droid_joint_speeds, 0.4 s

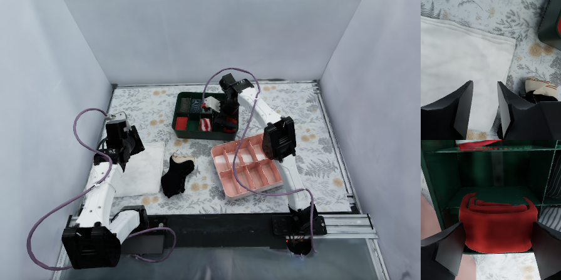R joints 28 142 135 -70 -16 -57, 450 -50 85, 7 34 -94, 100 -7 5, 76. L joints 2 57 47 -34 -6 -16, 280 328 173, 71 13 -69, 30 -95 12, 33. Camera -174 8 967, 51 3 -86, 0 -100 -3

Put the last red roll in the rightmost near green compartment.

[0.00, -0.03, -0.04, 0.03, 0.00, 0.00, 0.26, 0.00, 0.00, 0.00, 0.00, 0.00, 0.00, 0.64]
